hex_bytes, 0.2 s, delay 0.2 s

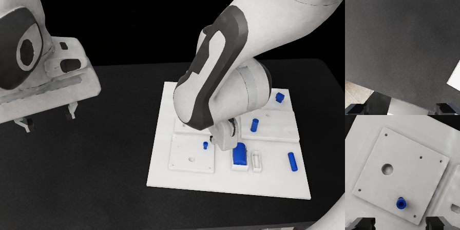R 89 629 567, 0 100 0, -35 0 94, 44. L -225 454 438, 1 100 0, 91 0 41, 58. Camera 710, 0 71 70, 100 0 0

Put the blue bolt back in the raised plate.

7FE80C8668008008006D9800800800800800800428
